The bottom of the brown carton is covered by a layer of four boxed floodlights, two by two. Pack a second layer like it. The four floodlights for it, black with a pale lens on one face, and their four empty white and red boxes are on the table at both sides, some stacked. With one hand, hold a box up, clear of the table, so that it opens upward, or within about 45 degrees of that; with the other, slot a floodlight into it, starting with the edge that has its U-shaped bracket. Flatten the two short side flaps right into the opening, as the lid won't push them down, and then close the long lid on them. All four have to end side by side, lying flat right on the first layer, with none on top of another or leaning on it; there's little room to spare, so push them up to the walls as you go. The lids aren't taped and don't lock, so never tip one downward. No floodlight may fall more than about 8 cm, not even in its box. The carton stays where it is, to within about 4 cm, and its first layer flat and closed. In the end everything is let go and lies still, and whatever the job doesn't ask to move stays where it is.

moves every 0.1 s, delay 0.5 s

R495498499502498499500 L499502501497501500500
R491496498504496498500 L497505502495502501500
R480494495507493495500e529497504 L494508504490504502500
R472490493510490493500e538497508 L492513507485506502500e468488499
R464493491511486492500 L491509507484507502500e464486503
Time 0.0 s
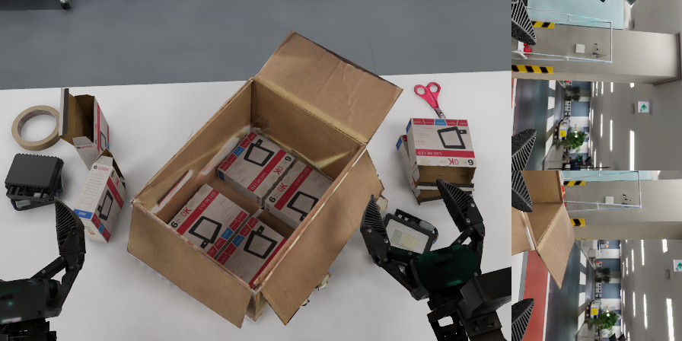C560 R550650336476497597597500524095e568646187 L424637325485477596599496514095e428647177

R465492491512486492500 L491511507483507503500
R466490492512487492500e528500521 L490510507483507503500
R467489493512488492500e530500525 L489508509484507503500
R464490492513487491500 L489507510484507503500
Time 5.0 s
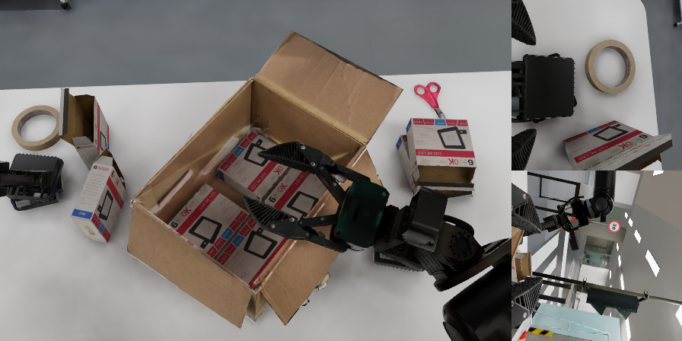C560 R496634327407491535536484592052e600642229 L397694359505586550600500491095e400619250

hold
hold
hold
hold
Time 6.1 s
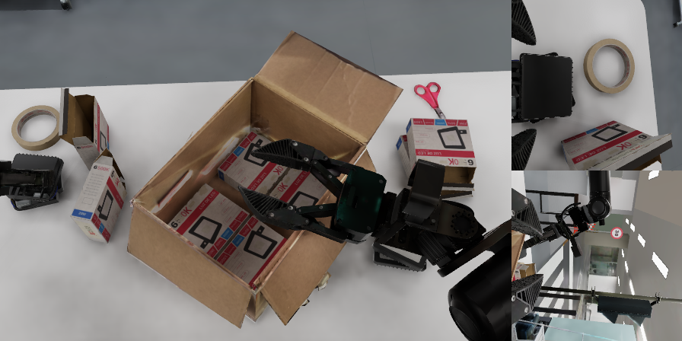C560 R495633327405494532532491594046e601641232 L397695360505586550600500491095e401619251

L500506503
L500505503
L500506503
L501505503
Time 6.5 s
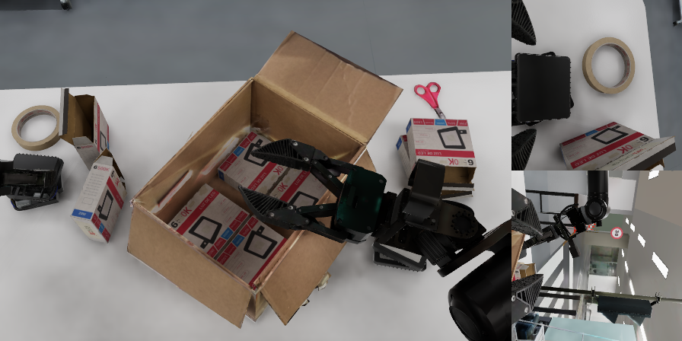C560 R495633328405494532532491594046e601641232 L397697361505586550599500490095e402618253

L501505503
L500506503
L500506502
L500505502
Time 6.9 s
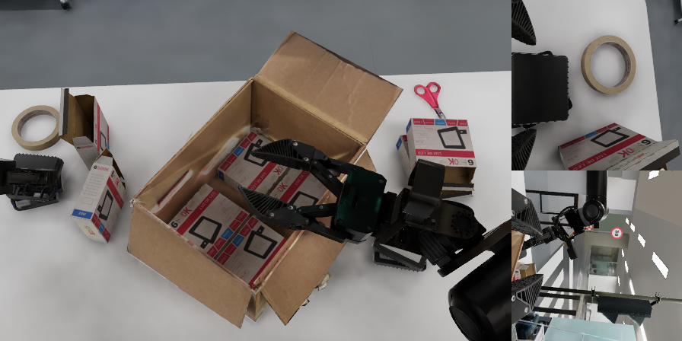C560 R495633328405494532532491594046e601641232 L397699362506587550599500489095e403618255

L501506503
L501505502
L500503500500500500478
L499500501501500500478
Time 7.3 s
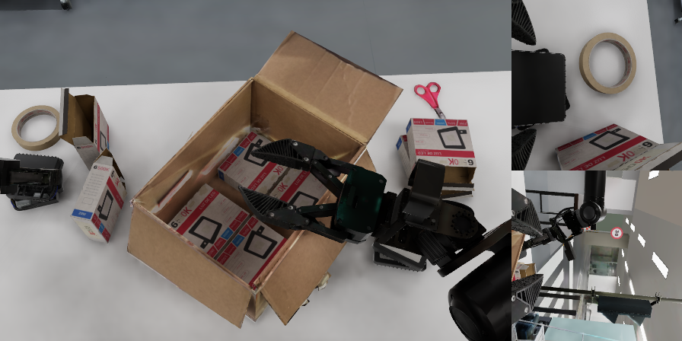C560 R495633328405494532532491594046e601641232 L397702363506587549599500489095e405618257

L499500500500500500481
L499501499500500500483
L499501500500500500483
L500501500500500500483
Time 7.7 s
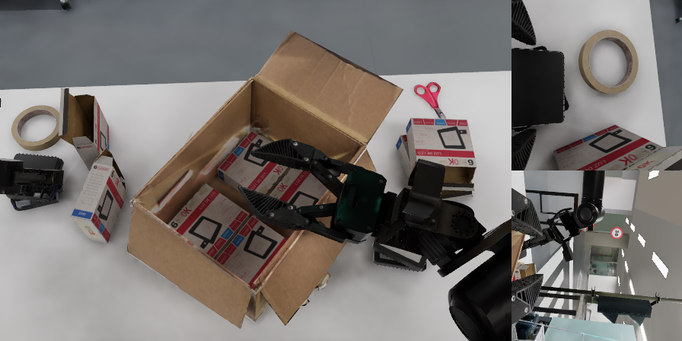C560 R495633328405494532532491594046e601641232 L398703364506587550599500489092e406618258

hold
hold
hold
hold
R499501501498499500500 L500495499
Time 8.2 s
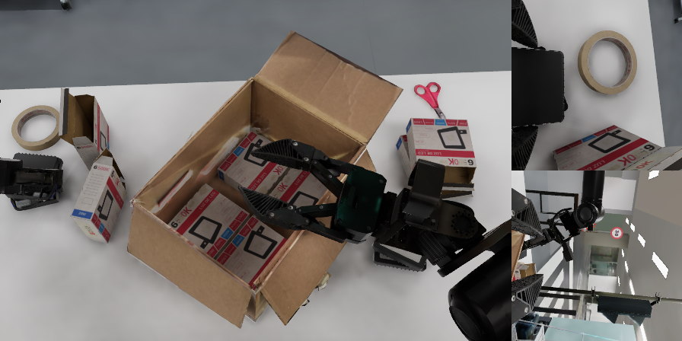C560 R495633328405494532532491594046e601641232 L398703365506586550599500489090e406618257

R498501502496499500500 L500489499
R497501504491497501500 L502475499501501500490
R496501504486494501500 L503465498502502500490
R498500503492496500500 L503475501502502500490
R498500503494497500500 L507479494504504501490
R496503503490496500500 L512475486505507502490
R497501505490496500500 L513470484506509503490
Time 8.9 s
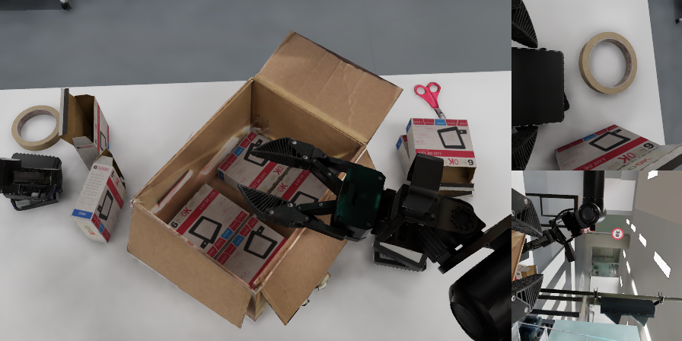C560 R495633328405496530530499595046e601640234 L398699363505587549599500489090e404617256

R497500504490496500500 L517471484506510503490
R497501504490496500500 L518472483506510503490
R497501504490496500500 L518472482506510503490
R498501503494497500500 L512481488504506501490
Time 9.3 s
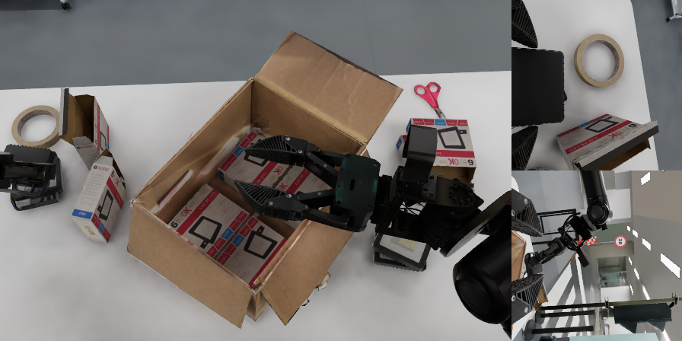C560 R493634329403500524524513596046e601639240 L400689360506585553599503483090e398617250

R497500503494497500500 L515482490504506501490
R496502503490496500500 L521479488505509503490
R496501504489496501500 L526474488506510503490
R497500503494498501500 L516484493504506501490
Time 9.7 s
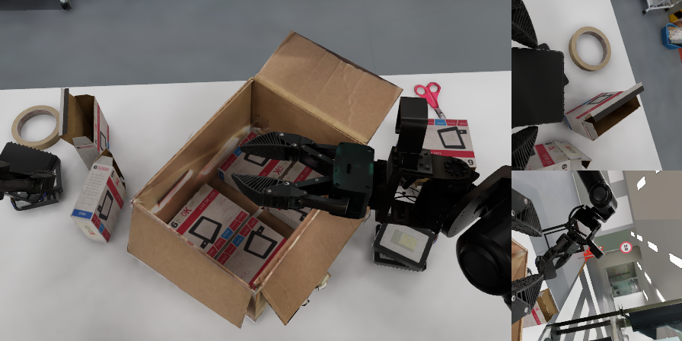C560 R492634331402503518518528594046e600637246 L407677353510581558595510470090e391618240

R497501503494497501500 L518486494504506502490
R496501502491496501500 L525482493505508503490
R495500505490496500500 L532478493506510502490
R496500503494497500500 L520487495504506502490
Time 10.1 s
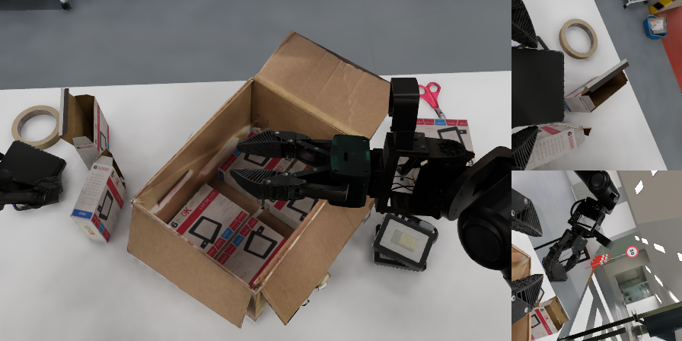C560 R491634332401505512513539591046e598636251 L415670349514577562591515461090e387617235

R497500503494498501500 L521487495504506502490
R496502502490496501500 L527484494504508502490
R495501504489496500500 L532480493505510503490
R496500504493497500500 L521485496504507502490
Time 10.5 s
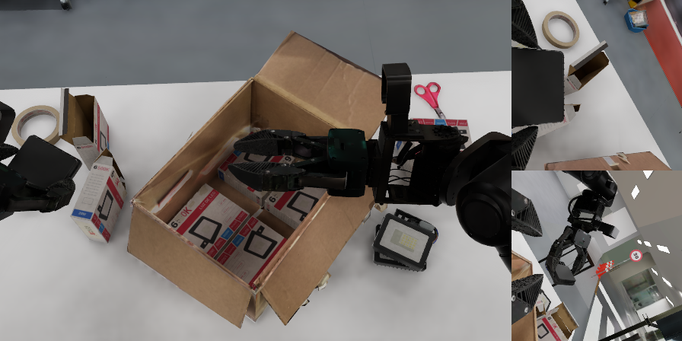C560 R490634333400507506509549586046e596634256 L424663347518574565586521453090e386616233

R496500503494497501500 L522485496504506502490
R496502502491496501500 L527482495506508503490
R495501503490496500500 L534477494507510503490e499493506
R496500503493498500500 L522485495504506502490
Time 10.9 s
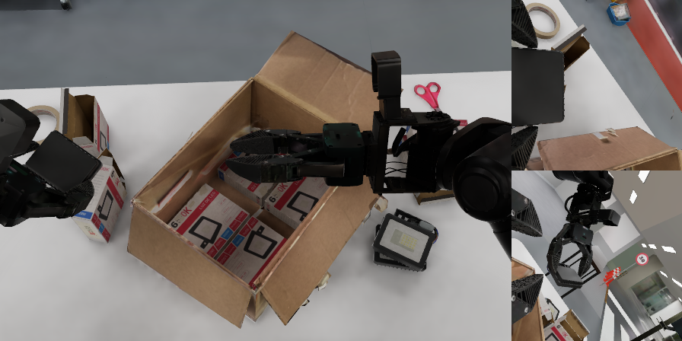C560 R489635334400507501505560580046e594632262 L434657345522571567580527446090e385615232

R496500503493497501500 L522484497504506502490
R496502503490496501500 L528482495505508502490
R495501504490496500500 L534478493506510502490
R495500502494497500500 L522485495504507502490
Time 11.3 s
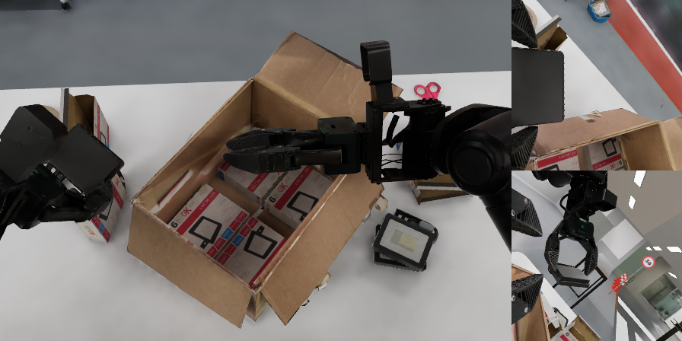C560 R489635335400507495501569573046e590630267 L444651343526567569572533440090e385614234

R493501502493497500500 L523485496504507502490
R492503502490496500500 L528482495505508503490
R492501503492497501500 L525484495504507502490
R487501501496498500500 L513490497502504501490
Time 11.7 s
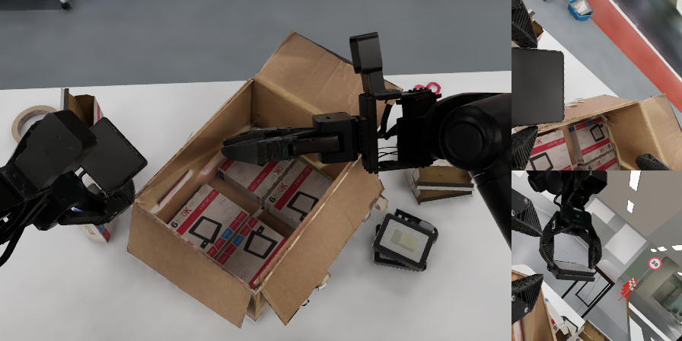C560 R488635336401505489497577564046e587627273 L454645342531564570565540435090e386613237

R481503498497499500500 L506494499502502501490
R478502497 L504495499
R481501497 L503497499e497493500
R484501497 L501497500e497493501
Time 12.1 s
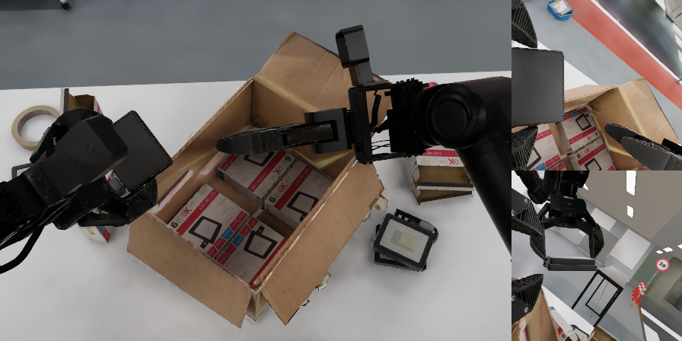C560 R485634337401503485494583555046e582624277 L464640340536561570557545432090e387611240

R490502497 L499498501
R492502497
R492501498 L500498501
R490501497
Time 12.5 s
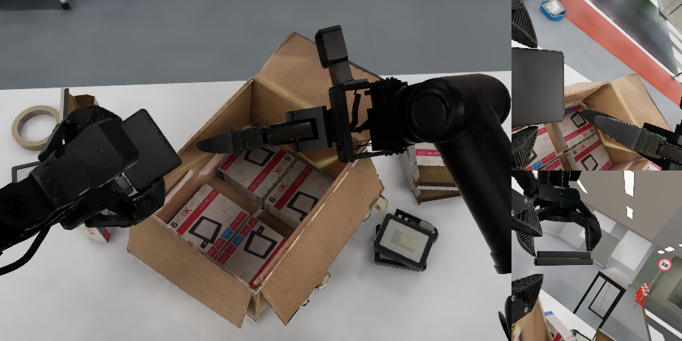C560 R478635336401504484494585553046e578624279 L466639340537561571556546431090e387611241

R491501497
R491501498
R491501498
R493502498
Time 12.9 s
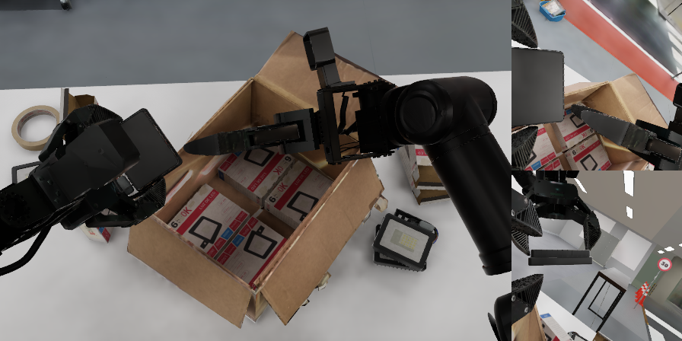C560 R475635336401503484494585553046e575625279 L465638340536561571556547431090e386609241

R497501499500500500461
R498501499500500500461
R498501499500499500471
R498499498499499501487
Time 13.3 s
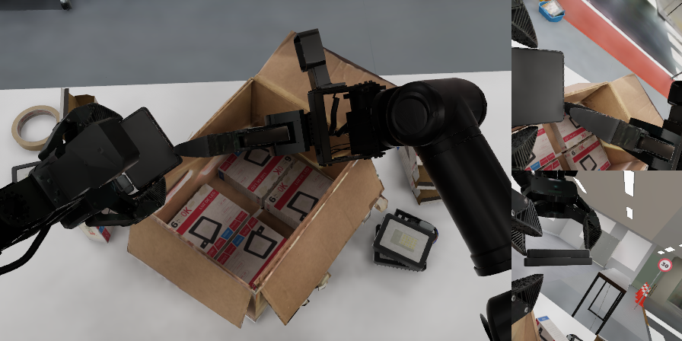C560 R472635335401503484494585553046e574625279 L465638340536560571556547432090e386609241

R498499498499499501486
R498499498500499501486
R498499498
R498499498
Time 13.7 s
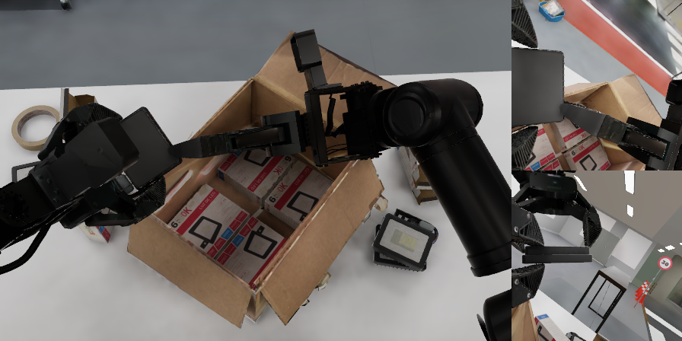C560 R472636335401504484495585553022e573625279 L465638340536560571556547431090e386609241

R498499498
R499499498
R499499498
R498499498
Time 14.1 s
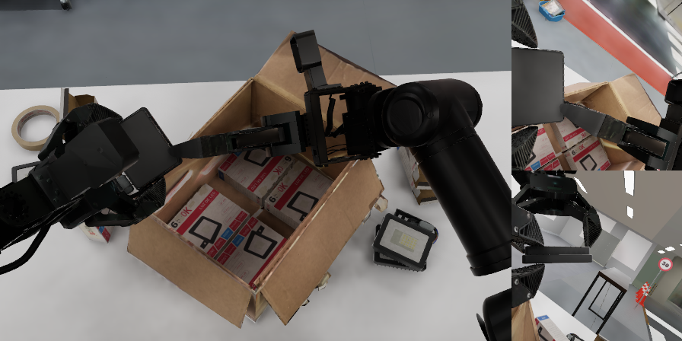C560 R472636335401504484494585553022e573625279 L465638340536560571556547431090e386609241

R498499498
R499499498
R499499498500500500514
R498499498500500500509
R499499499500499500507
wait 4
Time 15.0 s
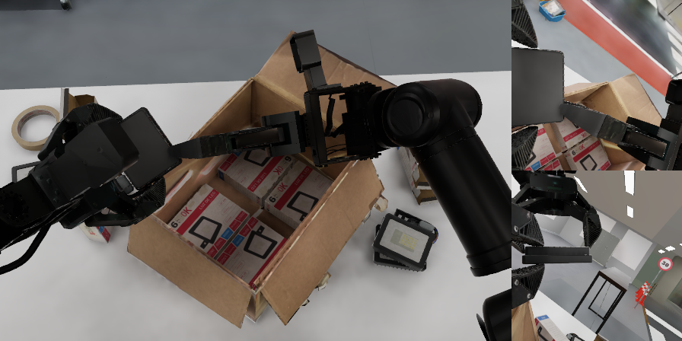C560 R471635334401503483494585553029e573625279 L465638340536561571556547431090e386609241

hold
hold
R498501501
R495503500
